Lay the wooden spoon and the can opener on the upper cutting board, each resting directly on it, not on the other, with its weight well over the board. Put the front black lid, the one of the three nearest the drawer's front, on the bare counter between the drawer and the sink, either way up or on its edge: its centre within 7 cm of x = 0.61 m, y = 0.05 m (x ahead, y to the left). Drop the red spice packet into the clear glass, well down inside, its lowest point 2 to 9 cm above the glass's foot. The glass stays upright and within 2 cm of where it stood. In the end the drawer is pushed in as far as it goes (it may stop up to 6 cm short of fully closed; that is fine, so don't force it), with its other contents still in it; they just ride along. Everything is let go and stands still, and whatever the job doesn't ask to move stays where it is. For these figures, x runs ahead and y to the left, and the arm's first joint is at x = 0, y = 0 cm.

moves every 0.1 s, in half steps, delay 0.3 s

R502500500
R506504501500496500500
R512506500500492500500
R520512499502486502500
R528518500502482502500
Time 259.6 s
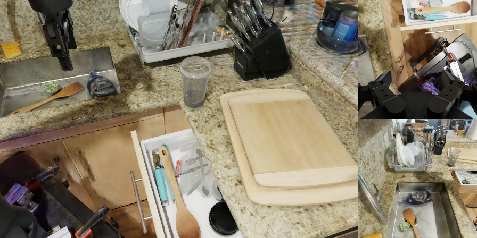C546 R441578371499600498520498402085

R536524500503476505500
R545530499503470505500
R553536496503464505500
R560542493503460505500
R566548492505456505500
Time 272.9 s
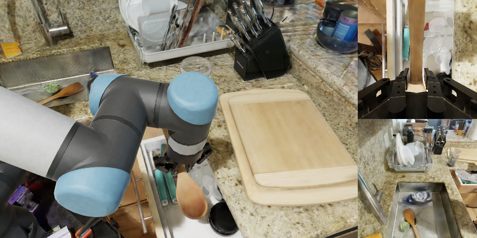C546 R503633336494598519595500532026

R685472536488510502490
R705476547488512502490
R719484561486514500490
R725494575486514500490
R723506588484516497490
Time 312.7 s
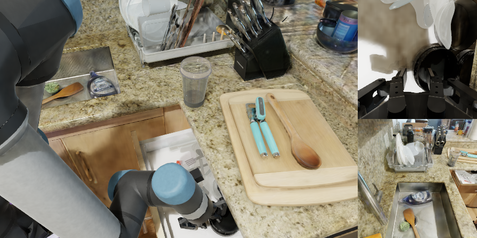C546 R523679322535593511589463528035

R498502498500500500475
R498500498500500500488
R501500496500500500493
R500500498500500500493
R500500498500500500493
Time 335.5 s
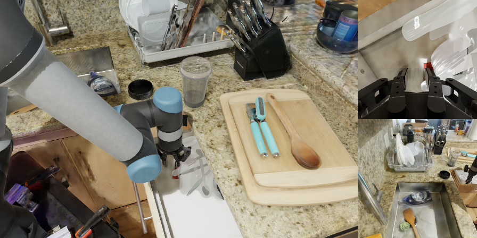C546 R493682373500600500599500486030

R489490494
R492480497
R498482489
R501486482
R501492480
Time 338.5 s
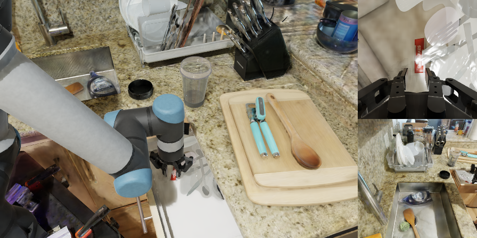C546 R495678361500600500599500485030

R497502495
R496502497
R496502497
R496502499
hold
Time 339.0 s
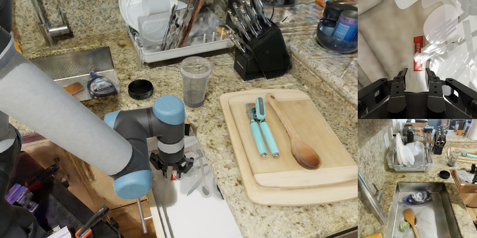C546 R495678359500600500599500486030

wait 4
R504502503
R505506505
R507508507
R509510509
R509510509
R509512509500502500500
R507512507
R505512505
R505512505
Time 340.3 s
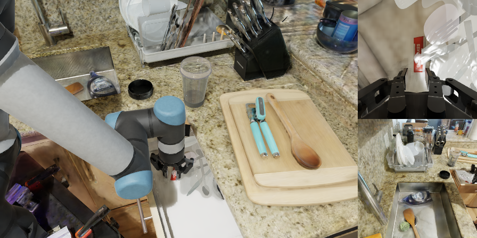C546 R495679360499600500599501485030

R503512505
R503512505
R503510505
R503510505
R504510503500502498500
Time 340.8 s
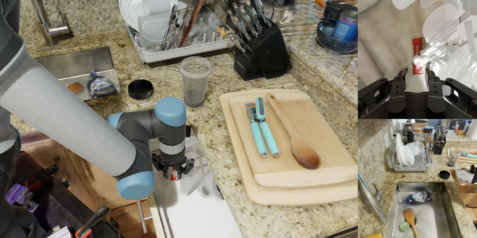C546 R495680360499600500599501484030

R504510503
R504510503
R502510502
R500512502
R500512502
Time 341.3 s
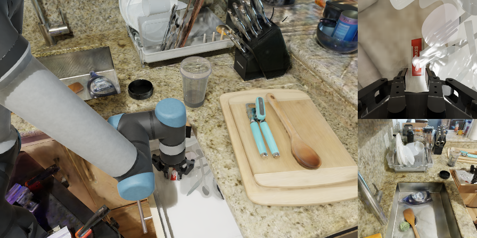C546 R496681361500600500599500484030

R498512502
R498510502
R498508502
R498506502
R498506502
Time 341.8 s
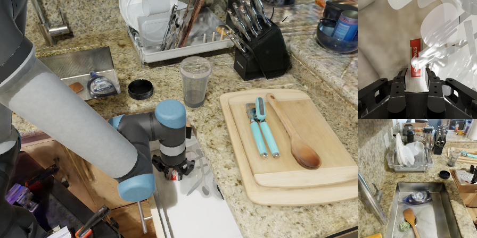C546 R496682361500600500599500483030

R498504502
hold
hold
hold
hold
hold
hold
hold
hold
hold
R498500502
R498498502
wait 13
R498498502500500502470
R498498502500500502470
R498498502500500502470
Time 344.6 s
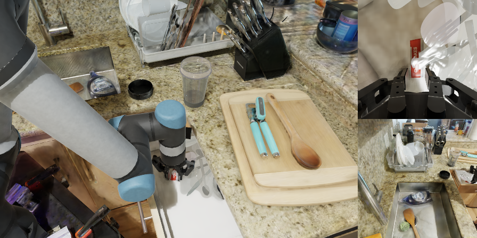C546 R496683361501600500599499483030

hold
R498494498500498502479
R500492498500498502479
R500492498502500500480
R502492498
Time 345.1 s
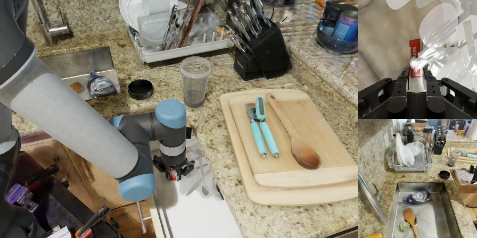C546 R496682361500600499599500483020

R504492499
R504494499
R502496498
hold
hold
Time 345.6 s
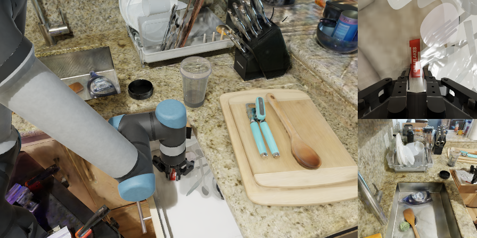C546 R496682361500600500599500484020

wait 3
R504492501
R510470504
R519434505
R529390507
R535346508
R531308507
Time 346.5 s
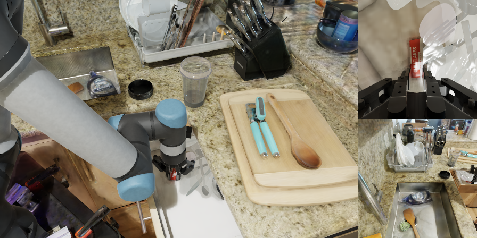C546 R497680360500600500599500483020

R522278503
R506262501
R488260498
R474272496
R469304493
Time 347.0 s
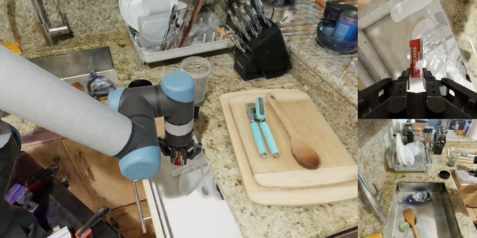C546 R501654361500600500599500483020

R471350493
R478400497
R486440498
R494468499
R498482500
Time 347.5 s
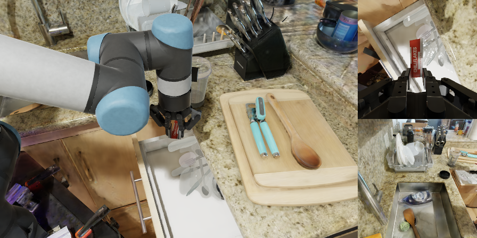C546 R497625360500600500599500483020

R500490500
R502494500
R502496500
hold
hold
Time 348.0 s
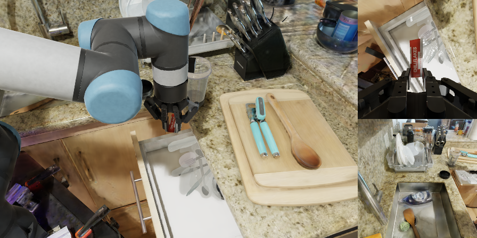C546 R496621360500600500599500483020

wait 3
R502500502
R505496507500504502490
R510492516499510504490
R514488527501518506490
R520484538501526508490
R524478550502536511490
R529474561502544511490
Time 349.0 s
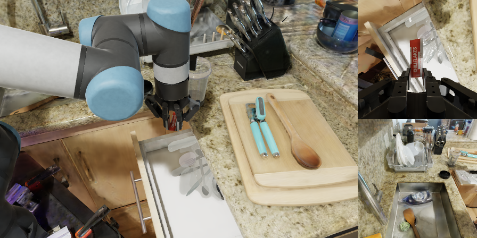C546 R497620361500600500598500481020

R533470572502550512490
R535466583500556514490
R536464591499562518490
R535464599497566520490
R532464604497570520490
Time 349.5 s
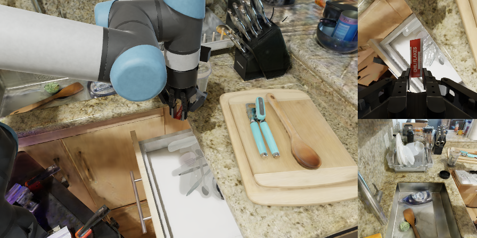C546 R502615369495600502592505461020

R529464610495572521490
R526464614493574521490
R522466617490574523490
R516466618486574522490
R512470617484574522490
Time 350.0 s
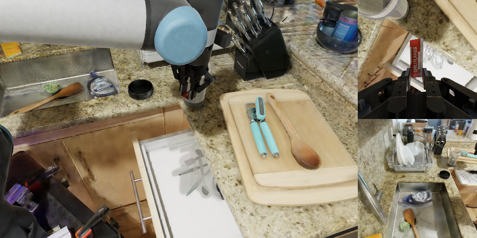C546 R507609384486599504571512431020

R506472616482574521490
R500476613482570521490
R497478609482568521490
R492482602483564520490
R491484594481558519490
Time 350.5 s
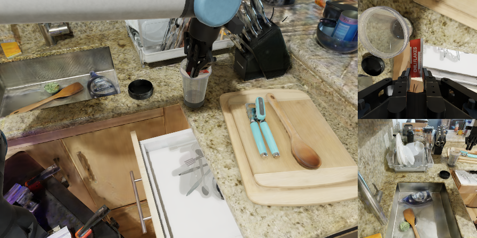C546 R510603401477597504538512408020

R488488585481552517490
R488492575483546516490
R488494563486538512490
R488498551488530510490
R490500537491522507490
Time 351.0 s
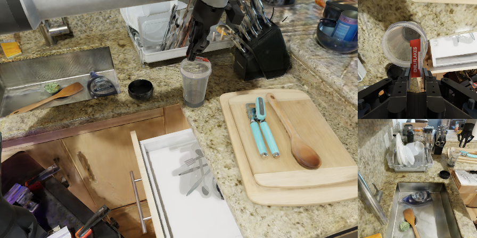C546 R509600415470595503507506400020

R492504525493514505490
R495506515495508503490
R496506510
R497506506
R497506504
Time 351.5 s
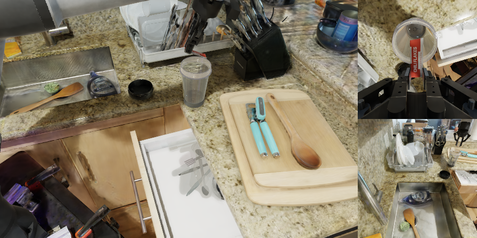C546 R507599421467594503493501400020

R497506504
R500506502
R500504502
hold
hold
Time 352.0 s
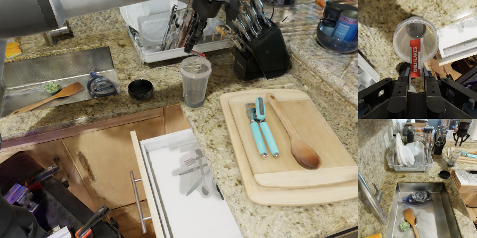C546 R507599422466594502492500400020

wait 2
R504506501
R506514501
R506518501
R508522501
R506524501
R506526499
R506524499
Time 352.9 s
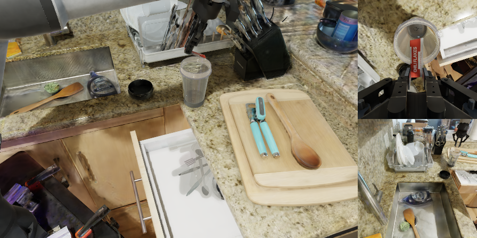C546 R508601422466594503493500400020

R504524499
R502522498
R502520498
R502520498
R503518496
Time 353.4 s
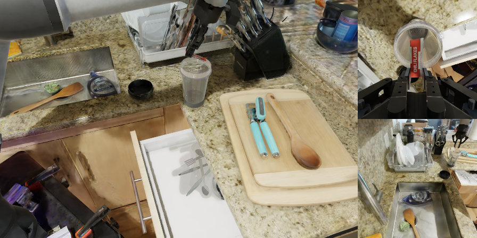C546 R508604423466594503493500400020

R503518496
R501514496
R501514496
R501512496
R501512496
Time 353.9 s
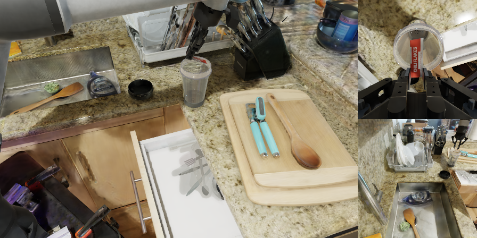C546 R509606423466594503493500400020

R501512496
R501514496
R501514496
R501514496
R501514496
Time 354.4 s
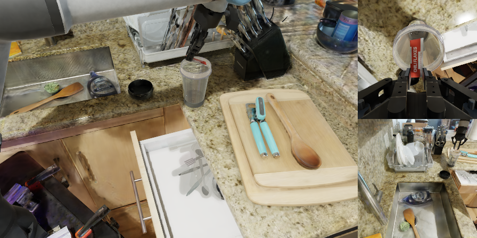C546 R509607423466594503493500400020

R501514496
R501512496
R501512496
R501510496
R501508496
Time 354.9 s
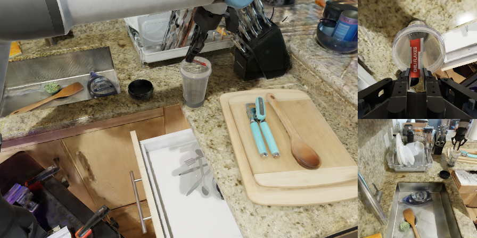C546 R509608423466594503493500400020

R501506496
R501506496
R501504496
R503504496
R502502498
hold
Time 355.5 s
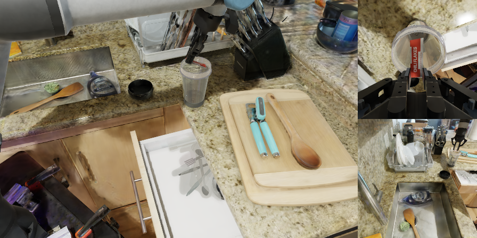C546 R509609423466594502493500400020

hold
R500498500500500500516
R500498500500500500516
R500498500500500500516
R500498500500500500516
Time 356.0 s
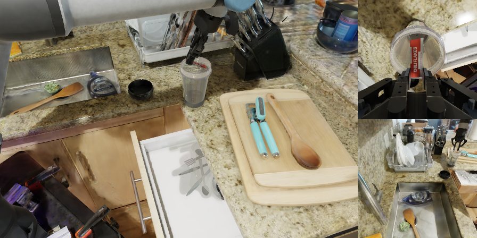C546 R509610422466594502493500400020

R500498500500500500515
hold
hold
hold
hold
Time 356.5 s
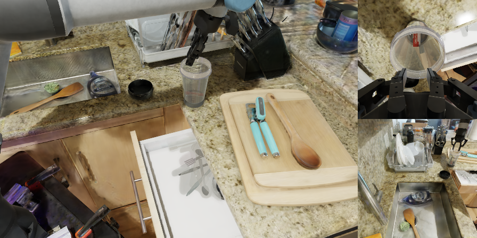C546 R509610422466594502493500400036

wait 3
R500488498
R503476494
R504466490
R504458488
R504452486
R504448486
R502446486
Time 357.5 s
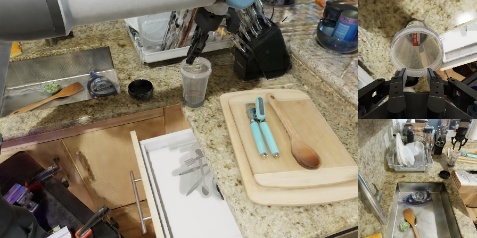C546 R509607422465594502493500400036

R502456490
R501468492
R501478496
R498484498
R498488498
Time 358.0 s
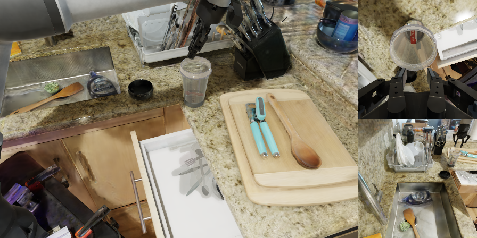C546 R510601420465594502493499400036

R498490498
R498490498
R498494500
hold
hold
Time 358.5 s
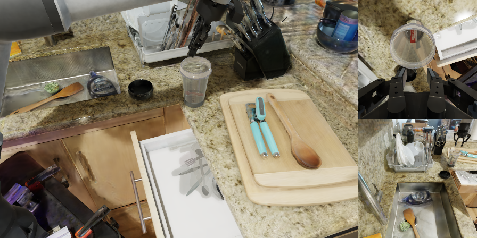C546 R510600420465594502493500400036

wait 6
R501504496
R503508484502498498500
R505514466503496496500
R509520445505494495500
R509526420508492491500
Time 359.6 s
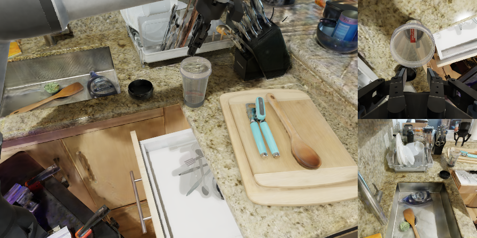C546 R510600419466594502493500400036

R507536396508490489500
R502546373508488485500
R493556353509484483500
R479566339509482481500
R465576326507482481500
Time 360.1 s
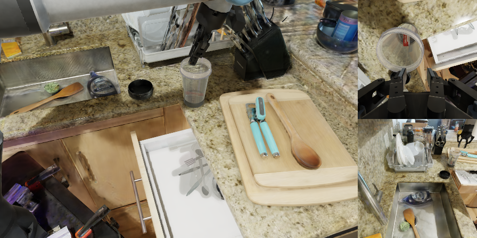C546 R511604409469595504497503400036

R448586318507480479500
R430596315505480479500
R412604314504478476500
R398610318502478478500
R382616325500478478500
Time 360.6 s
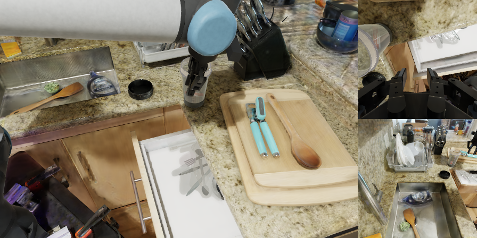C546 R506615384478597506507507400036

R370618337500480478500
R364618351497480479500
R359616368497482481500
R361610384495482483500
R366602402494484485500
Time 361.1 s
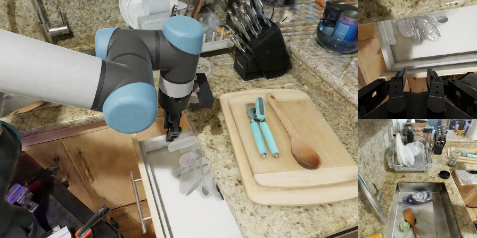C546 R490632357489599505519507402036

R377592418494486487500
R391580434496488489500
R413564450495490491500
R435548465497492493500
R459530477499496496500
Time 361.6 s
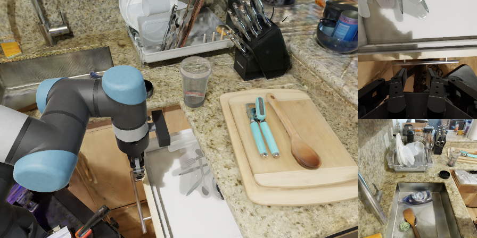C546 R470648342497600501527502404036

R478516486
R489508492
R497504495
hold
hold
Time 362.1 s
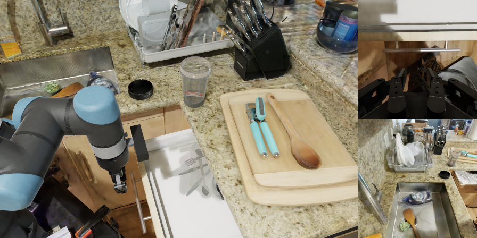C546 R462653338500600500530500405036

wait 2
R500510500
R500520500
R502530502
R502538502
R502542502
R502544502
